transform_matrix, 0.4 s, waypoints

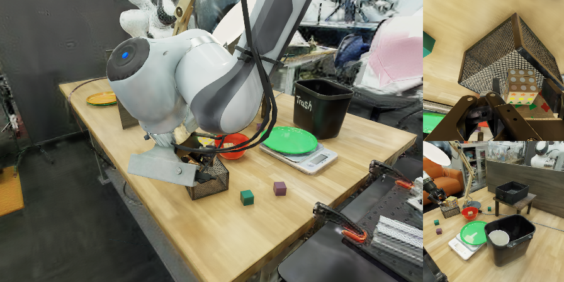R 460 289 80, 27 -46 -85, 85 52 -1, 53. Camera 29 567 434, 69 -53 -49, -61 -79 -2
matrix: -0.446 0.853 0.271 0.460 0.718 0.522 -0.460 0.289 -0.534 -0.011 -0.845 0.080; gripper: 0.053

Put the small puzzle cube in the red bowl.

matrix: -0.441 0.855 0.273 0.458 0.724 0.519 -0.454 0.290 -0.530 -0.003 -0.848 0.082
